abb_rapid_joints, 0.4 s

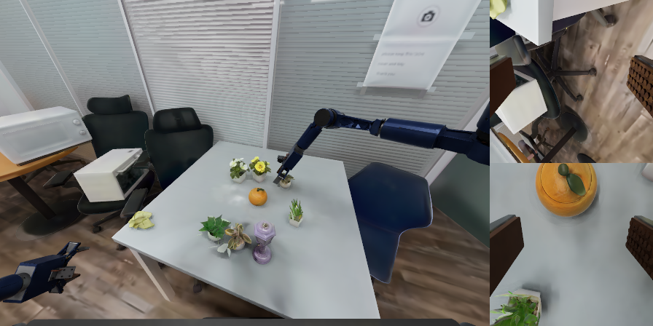R joints 2 58 -51 120 65 -41, 623 -154 180, 15 36 -92, 93 -36 1, 66. L joints 83 -24 -142 51 44 -59, 300 557 74, 64 13 -76, -77 11 -63, 74. Torso joints 30. Base. Camera 14 -1 668, 83 0 -55, 0 -100 0
T_ROB_R: MoveAbsJ [2.5,57.7,-50.9,119.9,64.5,-40.9], vmax, fine, tool0;
T_ROB_R: g_MoveTo 66.1;
T_ROB_L: MoveAbsJ [82.6,-24.2,-142.1,50.9,44.3,-59.1], vmax, fine, tool0;
T_ROB_L: g_MoveTo 73.7;
Set_torso [30.1];
Set_base [0.0,0.0,0.0];

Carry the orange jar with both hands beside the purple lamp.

T_ROB_R: g_MoveTo 66.6;
T_ROB_L: g_MoveTo 75.1;
Set_base [0.7,-4.0,2.3];
